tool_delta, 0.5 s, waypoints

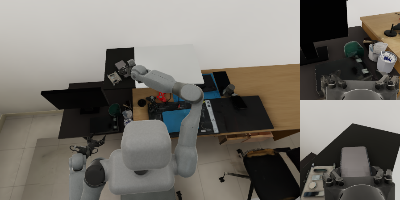R -209 952 801, -47 62 63, 81 1 59, 77. L -395 1199 353, 18 58 79, 98 0 -22, 89. Camera 1328, -1 88 48, 100 1 0

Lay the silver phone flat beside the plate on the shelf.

R501503513500500500487
